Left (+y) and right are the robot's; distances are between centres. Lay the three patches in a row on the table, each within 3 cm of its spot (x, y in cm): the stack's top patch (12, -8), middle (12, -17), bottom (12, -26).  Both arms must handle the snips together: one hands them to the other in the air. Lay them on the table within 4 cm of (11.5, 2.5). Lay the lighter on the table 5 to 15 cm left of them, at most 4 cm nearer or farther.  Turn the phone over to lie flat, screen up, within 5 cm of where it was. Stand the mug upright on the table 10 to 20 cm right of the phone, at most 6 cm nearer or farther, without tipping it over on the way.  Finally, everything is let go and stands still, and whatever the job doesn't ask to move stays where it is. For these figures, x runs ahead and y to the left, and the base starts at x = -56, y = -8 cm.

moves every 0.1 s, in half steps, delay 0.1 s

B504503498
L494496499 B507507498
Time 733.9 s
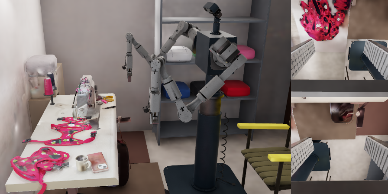C520 R470670810498600502489498599082e517640827 L511668599497600501488499599082e550647599 E500547

R500500496 L494496499 B511510498
B513512497
B513513497
B513513497
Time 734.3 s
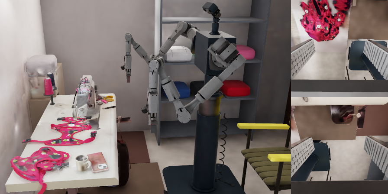C520 R468670808498600502489498599082e515640825 L508668597497600501488499599082e547647596 E500547

B513513497
B513513497
B513513497
B513512497
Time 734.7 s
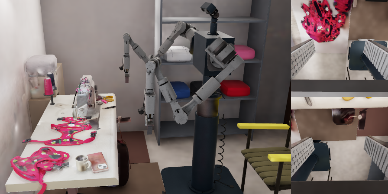C520 R465670804498600502490498599082e513640821 L504668593497600501489499599082e543647592 E500547

B513512497
B513512497
B513513497
B513513497
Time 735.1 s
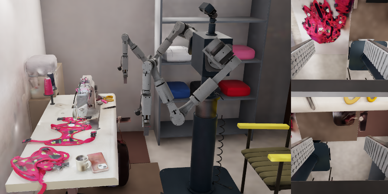C520 R463670802498600502490498600082e510640818 L500668591497600501489499599082e539647589 E500547

B513513497
B513513497
B513513497
B512513497
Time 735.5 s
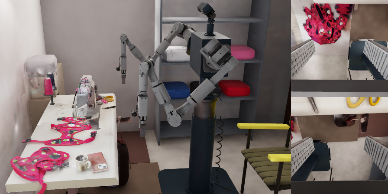C520 R460670799498600502491498600082e508640815 L496668587497600501490499600082e535647586 E500547

B513512497
B513512497
B513512497
B513513497
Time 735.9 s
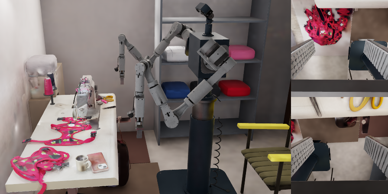C520 R457670796498600502491498600082e505640811 L492668584497600501491499600082e532647583 E500547

B513513497
B513513497
B513513497
B513513497
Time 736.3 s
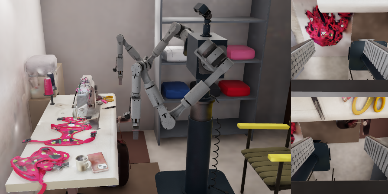C520 R454670793498600502492498600082e502640808 L488668581497600501491499600082e527647579 E500547

B513513497
B513513497
B513512497
B513512497
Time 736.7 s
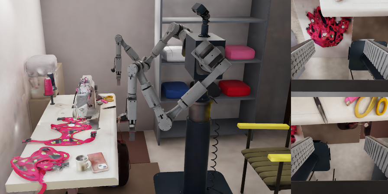C520 R452670790498600502493498600082e500640805 L484668578497600501492499600082e523647576 E500547

B513512497
B512513497
B512513497
B512513497
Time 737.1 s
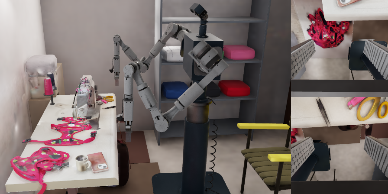C520 R449670787498600502493498600082e497640802 L480668575497600501492499600082e519647573 E500547

B513513497
B513513497
B513513497
B513512497
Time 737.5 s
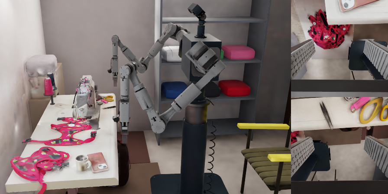C520 R446670784498600502494498600082e495640799 L476668572497600501493499600082e515647569 E500547

B513512497
B513512497
B513513497
B513513497
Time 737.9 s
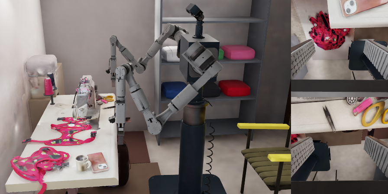C520 R444670782498600502494498600082e492640796 L472668569497600501494499600082e511647566 E500547

B513513497
B513513497
B513513497
B509509498
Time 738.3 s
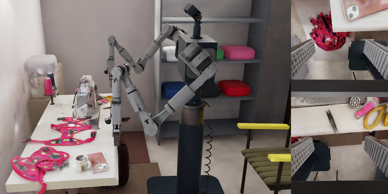C520 R440670778498600502495498600082e489640792 L468668565497600501494499600082e507647563 E500547

B506506499
hold
hold
hold
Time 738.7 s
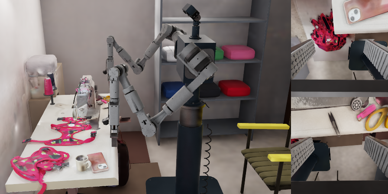C520 R439670777498600502495498600082e488641791 L466668564497600501494499600082e505647561 E500547

hold
R498504502500498500500e504502504
R492518508498490502500e511508514
R483536513494480506500e525516527
R479552519490474508500e536520538
R475562523488468511500e546524548
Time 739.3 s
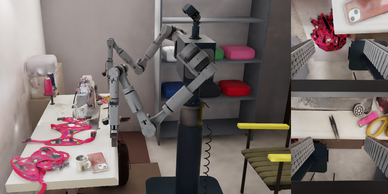C520 R436676778494600498484501599082e492642795 L466668564497600501494499600082e505647561 E500547

R475568525487466513500e556524554
R477570529485468517500e562520559
R479566533485470519500e569518563
R482560539485472521500e571514563
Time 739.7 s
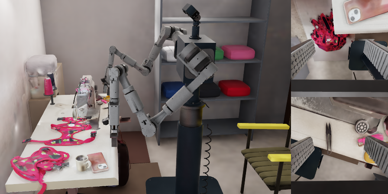C520 R429690783483597483457508590082e504647806 L466668564497600501494499600082e505647561 E500547

R482550543487478525500e574510561
R486542551489484526500e572504557
R488532556491488524500e566500551
R490522558495494522500e558496544
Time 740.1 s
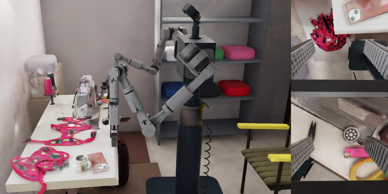C520 R423700793467589469440505580082e519649819 L466668564497600501494499600082e505647561 E500547

R492514554497496520500e549494536
R494508542499498514500e535494525
R499506526500500506500e519496515
R502504510e508500504
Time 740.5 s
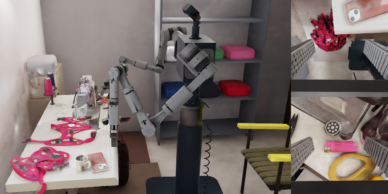C520 R422701801457584467438500578082e527648825 L466668564497600501495499600082e505647561 E500547

hold
hold
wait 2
R494506498e498504494
R486520493500504500500e495508486
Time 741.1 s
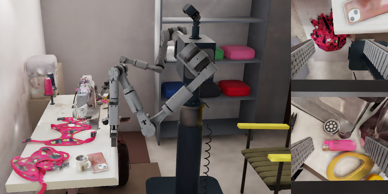C520 R422702802457584467438499578082e528648826 L466668564497600501495499600082e505647561 E500547

R486524491e495508486
R494512494e498504494
hold
hold
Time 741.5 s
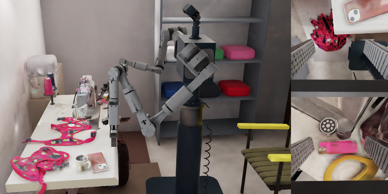C520 R420705802457584468439500580082e527649824 L466668564497600501495499600082e505647561 E500547

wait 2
R498502500
R498506500
R500506498
R500506498
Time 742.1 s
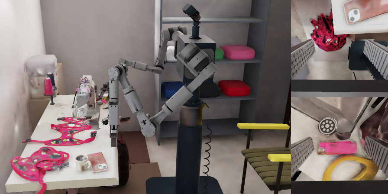C520 R420706801457584468439499580082e527649824 L466668564497600501495499600082e505647561 E500547

R500506500
R500506500
R500506498
R500506498500498500500
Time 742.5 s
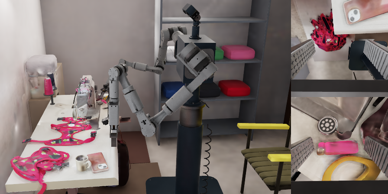C520 R420707801457584468439499580082e527649823 L466668564497600501495499600082e505647561 E500547

R498504498
R498504500
R500506500
R500506500
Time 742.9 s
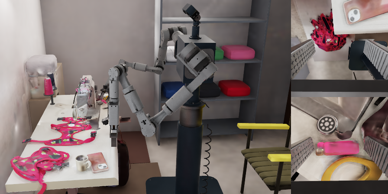C520 R419708801457584467439499579082e527649823 L466668564497600501495499600082e505647561 E500547

R500504500
R500506498
R498506498
hold
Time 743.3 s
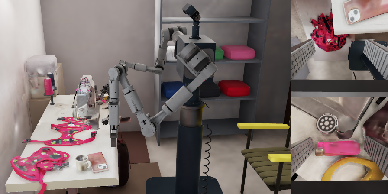C520 R419709801457584467439499579082e527649823 L466668564497600501495499600082e505647561 E500547

hold
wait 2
R500500500500498500495
R500500500500498500495
R500500502500500500493
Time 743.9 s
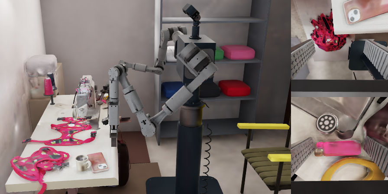C520 R419710801457584467438499579079e527649822 L466668564497600501495499600082e505647561 E500547

R500498500500500500493
R500500500500500500493
R500500500500500500493
R500500500500500500495
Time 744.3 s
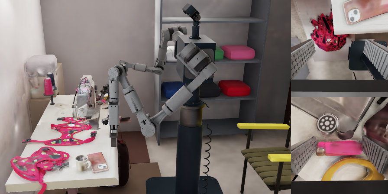C520 R419709801457584467438500579073e527649823 L466668564497600501495499600082e505647561 E500547

R500500500500500500495
R500500500500500500507
hold
hold
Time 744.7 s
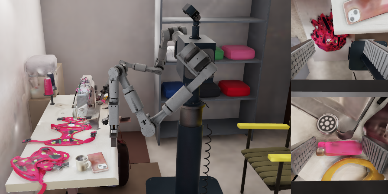C520 R419709801457584467438500579073e527649823 L466668564497600501495499600082e505647561 E500547

hold
R500488500
R500476500
R500478500
R500478500
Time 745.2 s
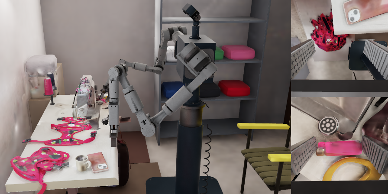C520 R419707801457584467438500579073e527649823 L466668564497600501495499600082e505647561 E500547

R500472500
R500474502
R498488500
hold
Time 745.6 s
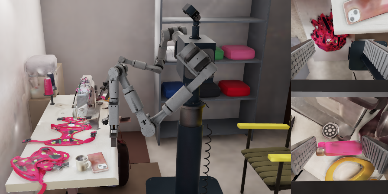C520 R419702801457584467438499579073e526648825 L466668564497600501495499600082e505647561 E500547

hold
hold
R507500464500494500500e502504496
R529502371496476502500e509514482
R561496276490458506500e513524466
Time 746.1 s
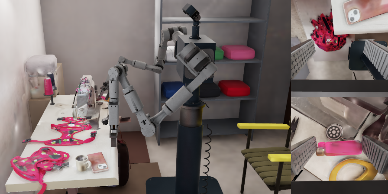C520 R421702794458584465435499576073e527648824 L466668564497600501495499600082e505647561 E500547

R594482231484450507500e518528459
R609470254482454505500e515524463
R582472341486470503500e509514474
R532486439494488502500e502506490
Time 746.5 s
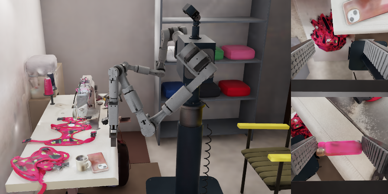C520 R442697740471576442413504548073e530653817 L466668564497600501495499600082e505647561 E500547

R504498490
hold
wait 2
R496502488500502498500e492502492
R486508451496502494500e473506473
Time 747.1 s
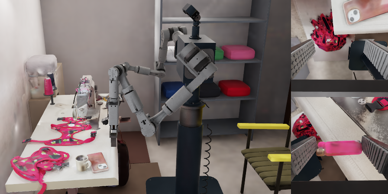C520 R442697738471576442413504549073e528654813 L466668564497600501495499600082e505647561 E500547

R476514401492502492500e448506448
R475516355492500488500e427504425
R480516321494496486500e409496403
R489508298498492490500e400486389
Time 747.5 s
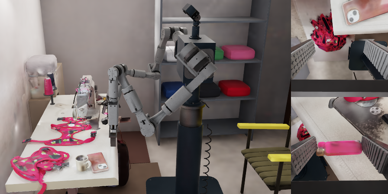C520 R438701716477576439414514550074e518654803 L465668565497600501495499600082e504647561 E500547

R505504290504488494500e400472381
R515500298510486500500e404458377
R520496319516484507500e414446379
R521492351518484513500e430442392
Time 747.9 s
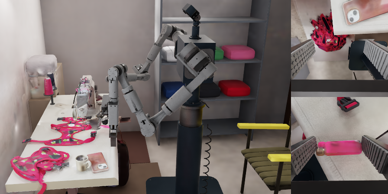C520 R439704673484580442411514544074e498648779 L465668565497600501495499600082e504647561 E500547

R516488382515486517500e447446410
R509492420511490516500e464456433
R504494454506494510500e481472461
R501496484e493488484
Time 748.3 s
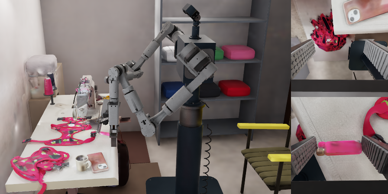C520 R442702650480583449407501537074e487638761 L466668564497600501495499600082e505647561 E500547

hold
hold
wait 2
R498512496e502500492
R494538488e509504480
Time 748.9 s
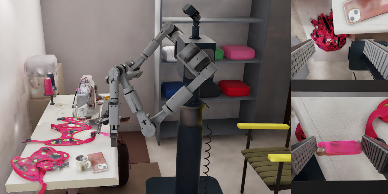C520 R442703649480584449407500536074e486637759 L466668564497600501495499600082e505647561 E500547

R496544488e511506478
R500522494e506502488
R502504498
hold
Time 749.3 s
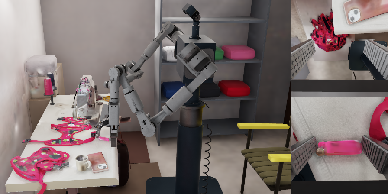C520 R441709647480584449407499536074e487638756 L466668564497600501495499600082e505647561 E500547

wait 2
R500498500500500500514
R500498500500500500507
R504488500500500500506
R510476500
